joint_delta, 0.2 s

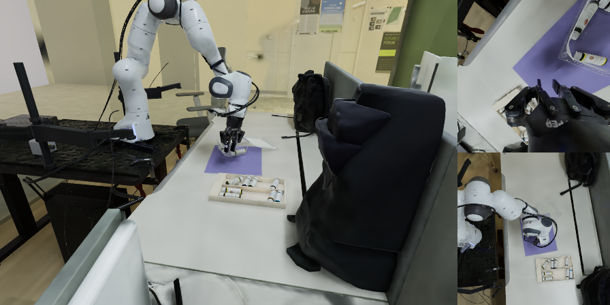R joints 8 25 -15 -131 -1 147 32, 486 -91 85, -16 -12 -98, 60 78 -19, 31. Camera 682 -1194 570, -16 90 -41, 98 18 0

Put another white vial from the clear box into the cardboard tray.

R560467489468495470634501
